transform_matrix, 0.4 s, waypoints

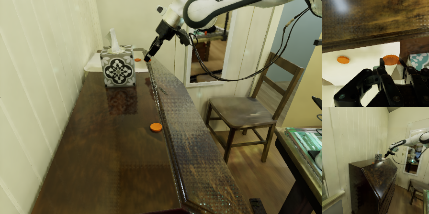R 762 -270 449, 57 1 -82, -1 100 1, 31. Camera 643 598 744, 6 -84 -54, -100 -7 0
matrix: -0.823 -0.015 0.568 0.762 -0.009 1.000 0.013 -0.270 -0.568 0.006 -0.823 0.449; gripper: 0.031

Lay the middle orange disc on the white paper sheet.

matrix: -0.819 -0.021 0.573 0.821 -0.015 1.000 0.015 -0.336 -0.574 0.003 -0.819 0.419; gripper: 0.000
